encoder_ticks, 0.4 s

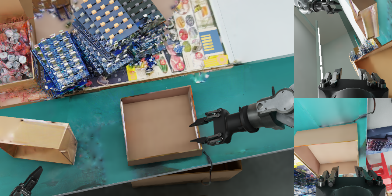R joints 25 22 -90 98 -128 3 36, 420 -147 113, 12 70 -70, -98 17 0, 43. L joints 45 -12 47 -89 54 13 -65, 388 276 161, 69 -72 5, 33 25 -91, 44. Camera 176 33 1202, 32 -6 -94, -20 -98 0
2329,2293,1025,3166,591,2083,2459,43,2560,1908,2583,1030,2664,2200,1314,44

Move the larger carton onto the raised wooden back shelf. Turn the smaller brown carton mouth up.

2328,2337,1020,3171,586,2118,2461,44,2583,1871,2548,1112,2582,2069,1261,44
